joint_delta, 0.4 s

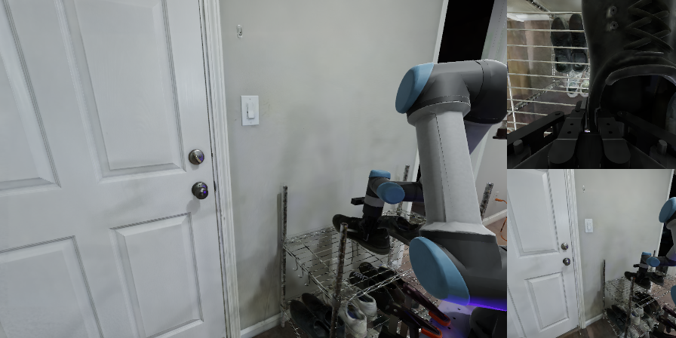R joints -228 -59 121 -148 -85 -37, 442 -251 -28, 2 11 -99, -18 -98 -11, 7. Camera 45 625 524, 80 -54 -26, -57 -82 -3

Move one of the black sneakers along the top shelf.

R552539544416502547493
